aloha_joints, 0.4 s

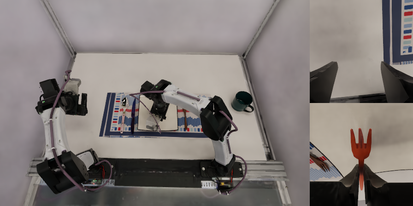R joints 51 116 95 -70 0 -112, 277 -17 79, 0 0 -100, 30 95 0, 6. L joints 24 63 56 -48 15 26, 236 381 154, 54 -7 -84, -12 -99 1, 70. Camera -168 5 942, 49 1 -87, 2 -100 0
[0.417, 1.101, 0.972, -0.841, 0.258, 0.457, 0.82, 0.889, 2.017, 1.665, -1.219, -0.004, -1.947, 0.07]

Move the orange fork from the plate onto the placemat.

[0.417, 1.101, 0.972, -0.841, 0.258, 0.457, 0.82, 0.871, 2.106, 1.904, -1.395, -0.011, -1.011, 0.00]
